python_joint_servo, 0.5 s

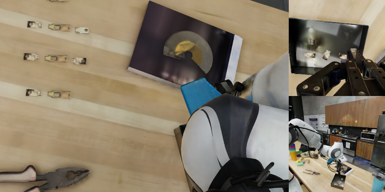R joints -22 -16 9 -147 1 132 61, 420 -103 71, 1 -4 -100, 96 27 -1, 11. Camera 297 206 695, 27 -27 -92, -7 -96 26
arm.servo_j([-0.380, -0.279, 0.158, -2.558, 0.014, 2.311, 1.063])
arm.gripper.move(0.011)

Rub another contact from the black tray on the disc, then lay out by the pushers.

arm.servo_j([-0.390, 0.201, 0.224, -1.996, -0.051, 2.196, 1.744])
arm.gripper.move(0.000)
